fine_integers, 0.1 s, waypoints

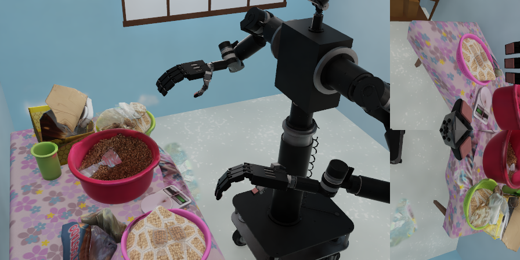R 535 -348 284, 49 74 -46, 77 -62 -17, 117, tips -38 84 167, 68 210 227, 65 238 202, 63 257 170. L 584 422 246, 20 -85 -49, -97 -24 1, 109, tips -33 -92 163, 34 -210 207, 29 -235 182, 27 -253 150. Base. Camera 1215 1455 1367, -31 -77 -56, -93 37 0
53471,-34757,28432,-21007,-8781,-11586,11700,-3760,8417,16705,6786,21025,22679,6450,23818,20225,6319,25710,16978,58431,42250,24571,17929,-13888,10421,10901,-3261,-9229,16297,3392,-20951,20694,2929,-23543,18201,2703,-25274,14988,0,0,0

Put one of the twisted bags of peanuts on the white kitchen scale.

53482,-34740,28457,-21136,-8699,-11540,11700,-3740,8438,16685,6795,21029,22682,6498,23831,20233,6368,25723,16984,58452,42242,24534,17945,-13909,10418,10913,-3289,-9221,16288,3430,-20968,20704,2975,-23564,18212,2791,-25319,15007,1703,-271,33
